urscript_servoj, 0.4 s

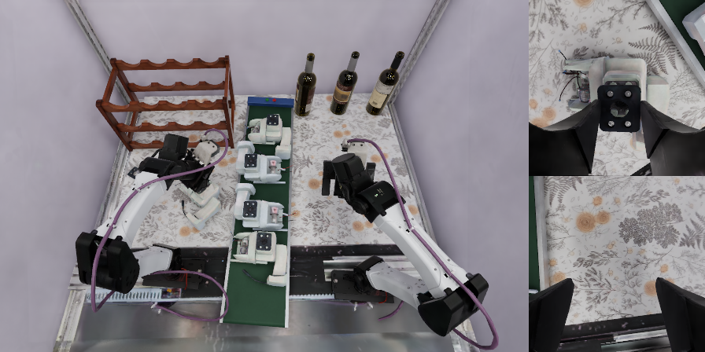R joints 33 60 59 -49 25 24, 250 -212 209, 72 -5 -69, -2 -100 5, 87. L joints -9 69 54 -43 14 25, 271 239 144, 47 -32 -82, -61 -79 -5, 43. Camera -166 -5 987, 48 4 -88, 7 -100 0
servoj([0.5714, 1.0549, 1.0269, -0.8555, 0.4449, 0.4141]) # right
rq_move(0) # right
servoj([-0.1593, 1.2064, 0.9448, -0.7571, 0.2374, 0.4449]) # left
rq_move(131) # left

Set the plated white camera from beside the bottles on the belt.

servoj([0.5579, 1.0321, 1.0139, -0.7871, 0.4092, 0.3918]) # right
servoj([-0.1611, 1.2159, 0.9044, -0.7118, 0.2364, 0.4358]) # left
rq_move(255) # left
